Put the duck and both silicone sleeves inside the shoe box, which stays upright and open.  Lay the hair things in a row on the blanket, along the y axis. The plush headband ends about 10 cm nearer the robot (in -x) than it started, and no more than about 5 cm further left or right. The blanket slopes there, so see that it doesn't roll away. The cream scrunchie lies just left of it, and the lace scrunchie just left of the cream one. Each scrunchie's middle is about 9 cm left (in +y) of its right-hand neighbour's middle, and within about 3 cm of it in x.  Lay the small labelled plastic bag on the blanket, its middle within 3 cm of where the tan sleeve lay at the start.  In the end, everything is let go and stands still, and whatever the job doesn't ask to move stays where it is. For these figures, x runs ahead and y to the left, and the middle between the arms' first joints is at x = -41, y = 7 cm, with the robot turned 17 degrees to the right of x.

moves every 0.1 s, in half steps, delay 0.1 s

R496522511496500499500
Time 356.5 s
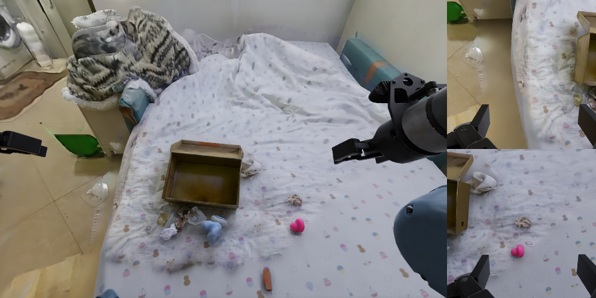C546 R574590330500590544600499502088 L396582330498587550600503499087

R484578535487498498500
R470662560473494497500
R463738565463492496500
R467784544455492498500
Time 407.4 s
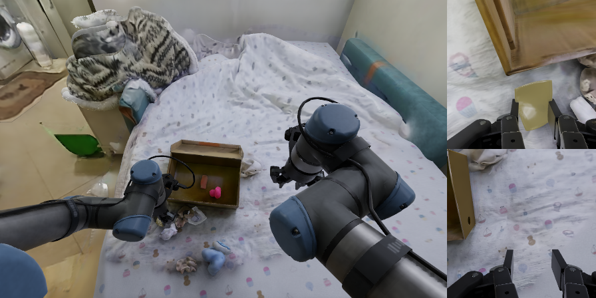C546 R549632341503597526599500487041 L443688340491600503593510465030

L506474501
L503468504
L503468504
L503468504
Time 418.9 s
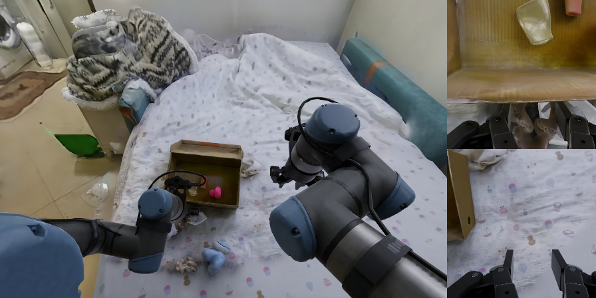C546 R549632341503597526599500487041 L465687350509591540599496486047

hold
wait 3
L499494496
L499488494
L499480492
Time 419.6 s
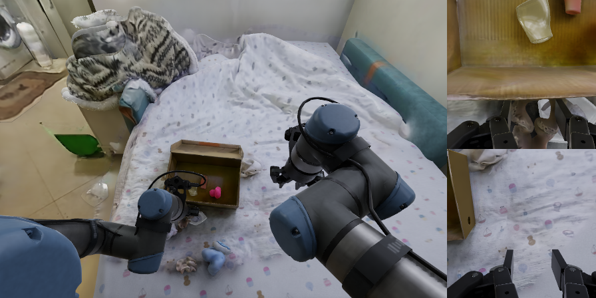C546 R549632341503597526599500487041 L465687349509591540599496486047

L499476492
L498472490
L498472490
L498472490
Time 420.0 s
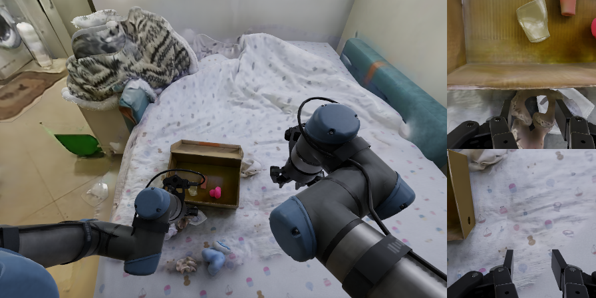C546 R549632341503597526599500487041 L465683347509591540599496486047

L498472490
L498472488
L498472488
L498472488
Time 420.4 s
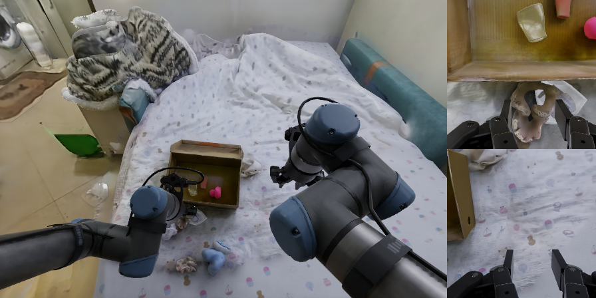C546 R549632341503597526599500487041 L465678345509591540599496486047

L498472490
L498472490
L496472490
L496472490
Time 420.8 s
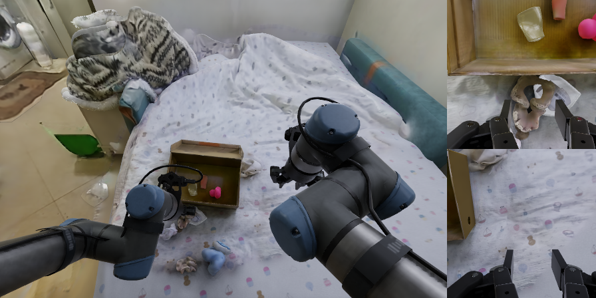C546 R549632341503597526599500487041 L464673343509591540599496486047

L496472490
L498472490
L498472490
L499482494
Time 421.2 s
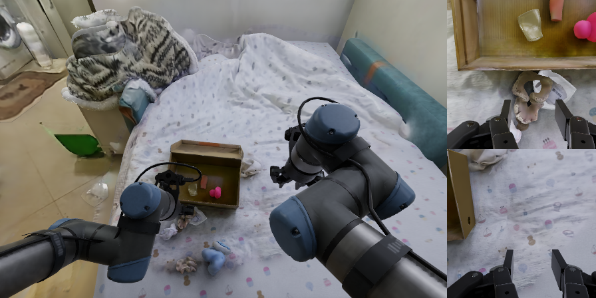C546 R549632341503597526599500487041 L464669341509591539599496486047

L500490498
hold
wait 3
L505508505502492502509
L508518509505486503509
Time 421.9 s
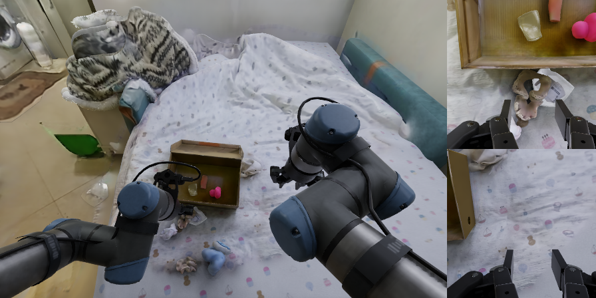C546 R549632341503597526599500487041 L463667340509591540599496487047

L510526510505480503519
L510528510505482503510
L510528510505480503519
L510528510505482503509
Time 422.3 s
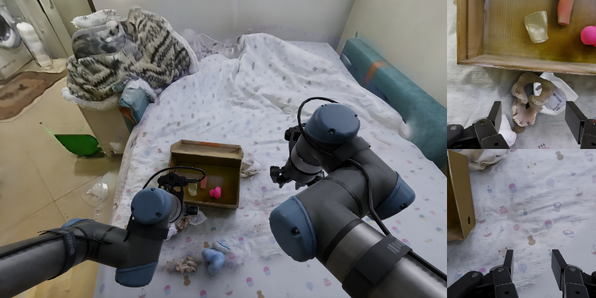C546 R549632341503597526599500487041 L465671342502590543600499498066

L508526511504484501514
L506528511502488502505
L504528513502494502505
L502526514
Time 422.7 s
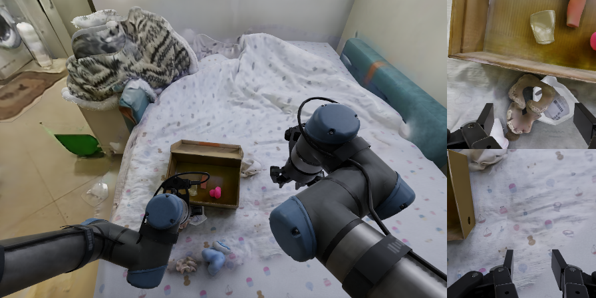C546 R549632341503597526599500487041 L466676343497589545600500507080

L500516510
L500516510
L500514510
L500520510
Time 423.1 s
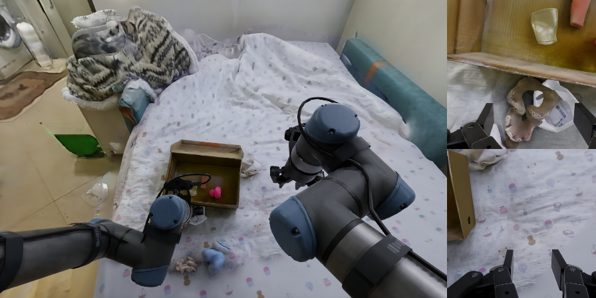C546 R549632341503597526599500487041 L466680345496589545600500507080

L499510506
L499510506
L499510508
L500514510
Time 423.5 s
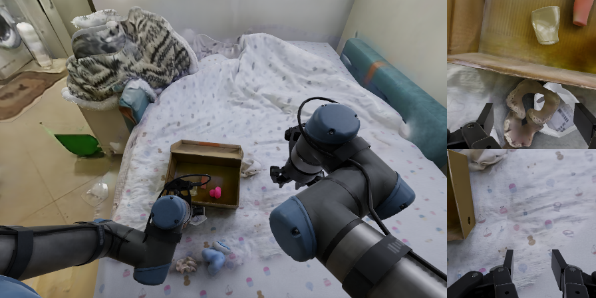C546 R549632341503597526599500487041 L466682346496589545600500507080

L499512508
L501508506
L501508506
L501508506
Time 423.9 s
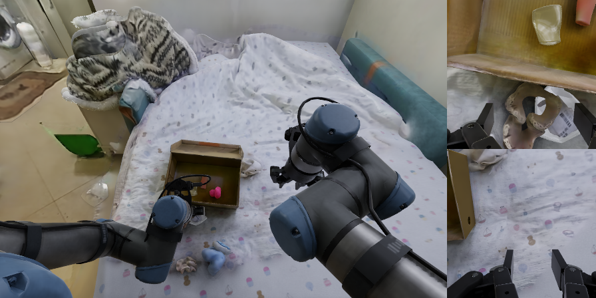C546 R549632341503597526599500487041 L466684347496589545600500507080

L499510506
L499508504
L499508504
L501506504
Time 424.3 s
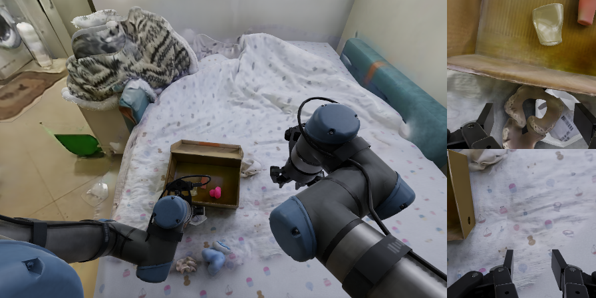C546 R549632341503597526599500487041 L466685348496589545600500507080

L501506504
L501506504
L501506504
L501506504
